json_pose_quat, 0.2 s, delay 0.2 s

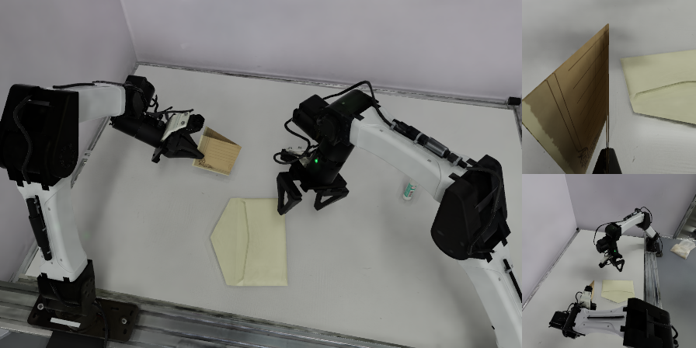R 258 9 121, -30 31 -90, -50 76 42, 92. L 369 254 108, 5 -82 -57, -100 -3 -4, 1. Camera -215 9 863, 59 10 -80, 16 -99 0
{"right": {"position": [0.258, 0.009, 0.121], "rotation": [0.098, 0.289, -0.932, -0.196], "gripper": 0.092}, "left": {"position": [0.369, 0.254, 0.108], "rotation": [0.308, 0.630, -0.624, 0.344], "gripper": 0.001}}

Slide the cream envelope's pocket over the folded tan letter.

{"right": {"position": [0.253, 0.041, 0.074], "rotation": [0.008, 0.148, -0.988, -0.048]}, "left": {"position": [0.359, 0.245, 0.122], "rotation": [0.357, 0.611, -0.607, 0.361], "gripper": 0.000}}
